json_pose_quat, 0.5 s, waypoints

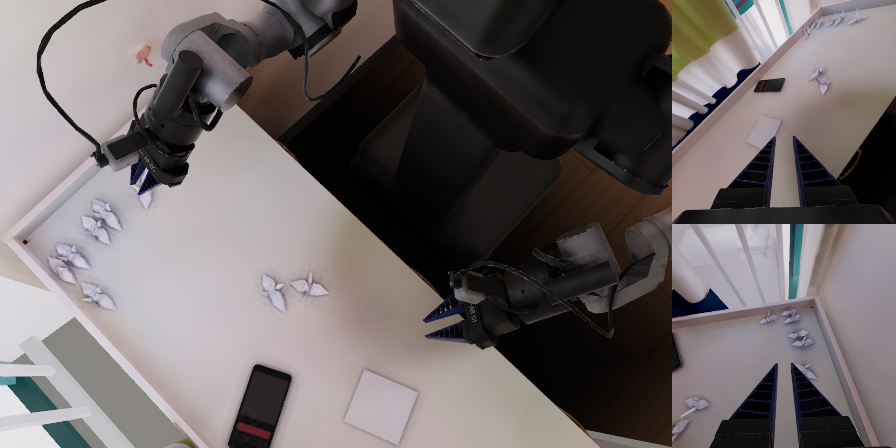R 486 -310 183, 71 -9 -70, -14 -99 -2, 21. L 311 199 137, 75 -42 -51, -63 -67 -38, 27. Camera 469 136 1250, -15 -15 -98, -70 72 0
{"right": {"position": [0.486, -0.310, 0.183], "rotation": [0.017, 0.919, -0.071, 0.387], "gripper": 0.021}, "left": {"position": [0.311, 0.199, 0.137], "rotation": [0.013, 0.771, -0.403, 0.493], "gripper": 0.027}}

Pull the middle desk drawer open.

{"right": {"position": [0.452, -0.333, 0.100], "rotation": [0.063, 0.925, -0.198, 0.318], "gripper": 0.020}, "left": {"position": [0.202, 0.199, 0.023], "rotation": [-0.008, 0.610, -0.644, 0.461], "gripper": 0.026}}
